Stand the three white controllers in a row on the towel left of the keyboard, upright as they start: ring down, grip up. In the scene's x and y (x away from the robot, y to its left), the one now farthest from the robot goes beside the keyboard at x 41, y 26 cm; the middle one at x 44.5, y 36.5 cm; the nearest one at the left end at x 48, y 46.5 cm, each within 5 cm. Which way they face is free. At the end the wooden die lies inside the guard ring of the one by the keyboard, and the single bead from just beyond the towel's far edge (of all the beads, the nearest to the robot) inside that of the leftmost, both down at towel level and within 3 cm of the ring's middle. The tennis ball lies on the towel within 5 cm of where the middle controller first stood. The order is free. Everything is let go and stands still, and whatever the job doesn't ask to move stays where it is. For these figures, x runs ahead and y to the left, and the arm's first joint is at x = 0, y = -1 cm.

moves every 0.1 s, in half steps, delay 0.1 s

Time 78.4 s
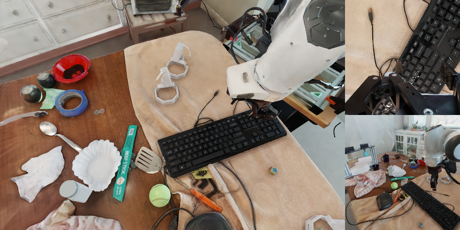C562 R552621319504598520574511434058e612494386

R463490602490480506500
R463490600490482506500
R463490598490482506500
R463490598492480506500
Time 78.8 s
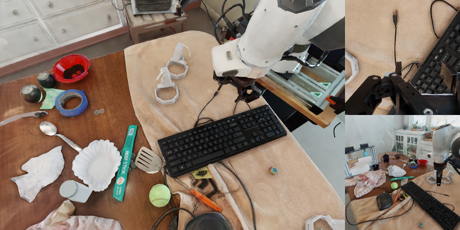C562 R544621332500598518578511438058e614493393

R465492596492480506500
R465492596492480506500
R465492594490480506500
R465492594490480506500
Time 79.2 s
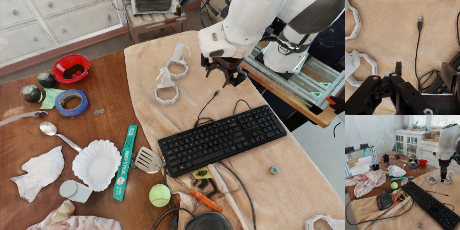C562 R536621345497599516582512444058e616492398

R465492592490480506500
R465492592490480506500
R465494590490480506500
R465494588492480506500
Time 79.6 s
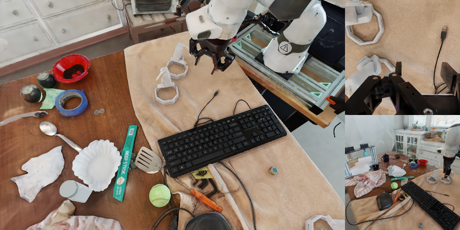C562 R528621358493599512585512449058e617492402

R465494588492482506500
R465494586492482506500
R463494586492482506500
R465494582492482506500
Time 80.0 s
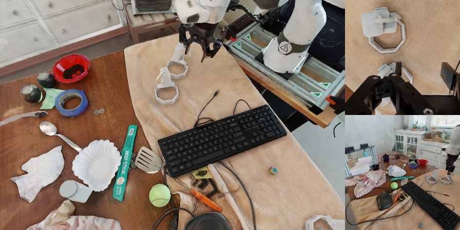C562 R520621371491599509588513454058e617492405

R469496574492484506500
R478496558494486504500
R482496546496488504500
R484496536498492502500
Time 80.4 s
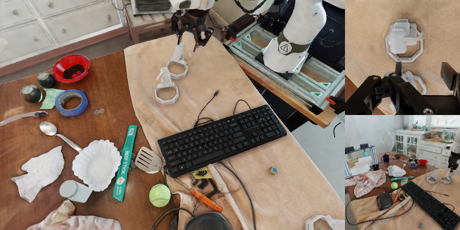C562 R515621381489599507590513458058e617493407

R484496532498492502500
R484496530498494502500
R484498526498494502500
R486498524
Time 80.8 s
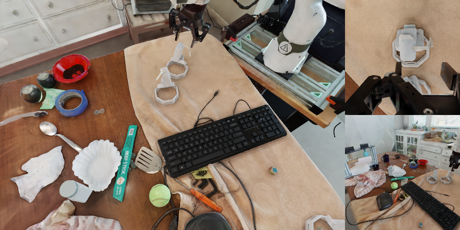C562 R513621386488599506590514458058e617493408

R486500520
R486500520
R486500518
R490500514
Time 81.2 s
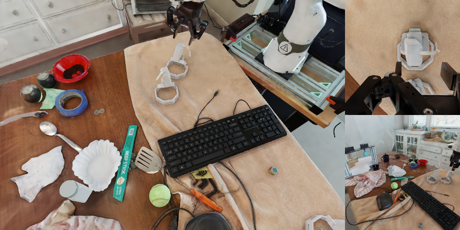C562 R512621388487599507590514459058e616493408

R494500508
R496498504
hold
hold
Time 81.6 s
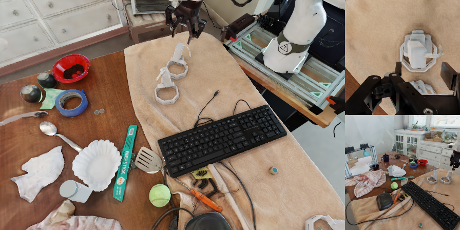C562 R511621389487599506590514460058e615493407

hold
hold
hold
hold
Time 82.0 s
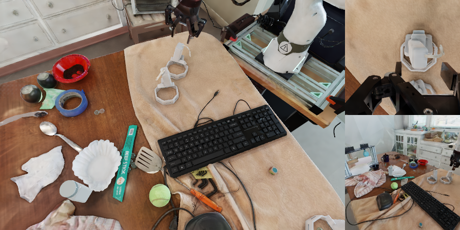C562 R511621390487599505591514460058e615493407

hold
R500524500
R498544500498498502500
R498558502
R500564504500496502500
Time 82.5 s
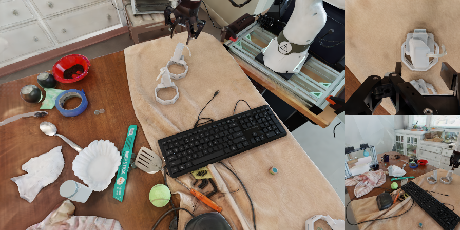C562 R510624390486599504591515461058e613493406

R502560502
R502550498
R502540496500496500500
R504532496
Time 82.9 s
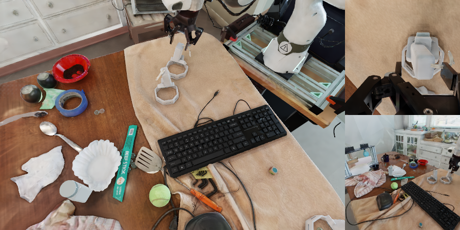C562 R509631391485599504591515462058e607493402

R504528494
R506526494498498502500
R506522492
R508518492
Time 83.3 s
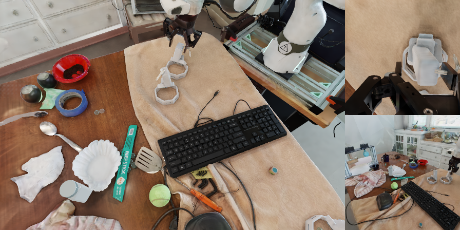C562 R508634391484599504591516463058e604494400

R510514492
R510510490
R510510490
R510510490
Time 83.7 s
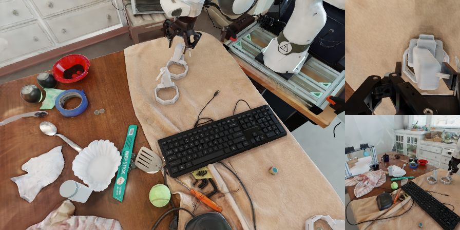C562 R508635391484599504591516463058e603494399

R510510490
R510510490498498500460
R510508490498498500460
R510506490498498500460
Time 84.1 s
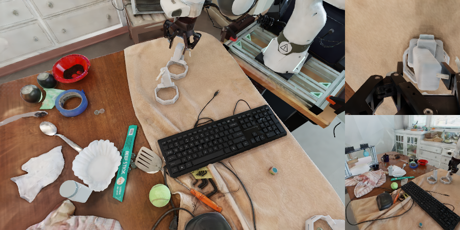C562 R508636391484599504591516463044e603494399

R510506490500498498460
R508504492500498500466
R506504494500500500472
R506504494500500500472
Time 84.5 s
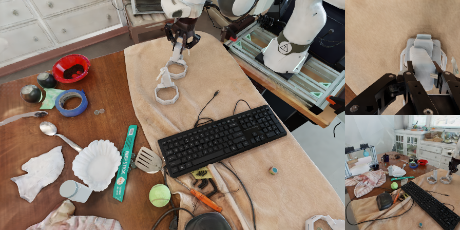C562 R509636391484599503592516463028e603494398

R506502494500500500472
R506502494
R506502494
R506502494
R506502494
R506502494
R506502494
R506502494
R506502494
R506502494
R506502494
R506502494
R506502494
R508458492
R512414490
R540394470500506498490
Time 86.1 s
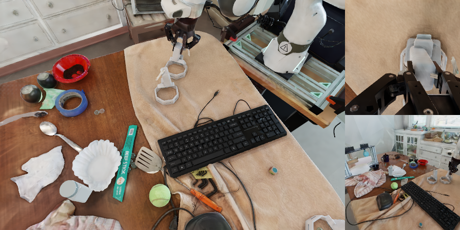C562 R509635390484599504592516465028e606494401

R564382455498512498490
R578404443498516500490
R586434441500518502490
R588462447502520502490
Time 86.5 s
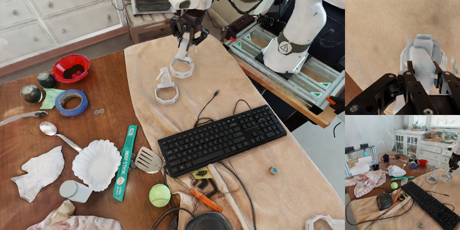C562 R517623380485599502591515461028e617493408

R580478449504520500490
R572482451504522500490
R564482451506522500490
R558480446506522502490
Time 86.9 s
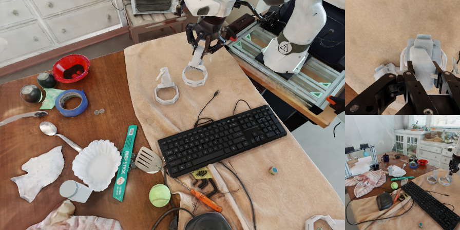C562 R528623369486599502588513454028e624493410

R558480440506522502490
R559480436506522502490
R559480434506522500490
R559480432504522500490
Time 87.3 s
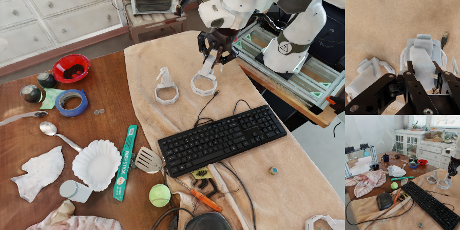C562 R536623357486599504584514448028e626493409

R557480432504522500490
R557480434504522500490
R557480434504522500490
R555480434504522500490
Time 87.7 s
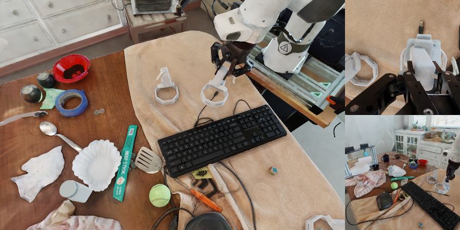C562 R545622345487599505580513442028e627492407

R553480432506522500490
R551482430506524500490
R547482426506524500490
R545484424506524500490
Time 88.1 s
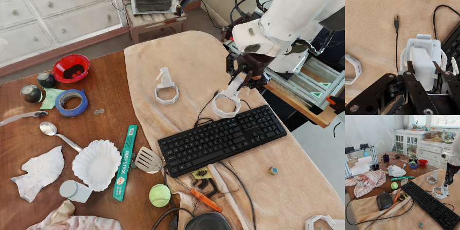C562 R555622334487599505576513436028e628492405

R545486422508522500490
R545488422508522498490
R545490420508522498490
R545490418508524498490
